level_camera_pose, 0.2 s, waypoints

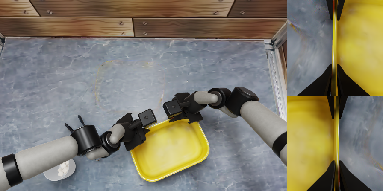R 73 714 166, -59 76 -28, -38 5 92, 7. L -12 717 131, 61 77 20, 38 -6 -92, 8. Camera 777, -3 94 33, 100 3 0
R518679292441576472462505592007 L497679283561577520538494408008

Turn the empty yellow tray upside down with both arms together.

R519673290438576481464494593000 L497673283559577526535505407001
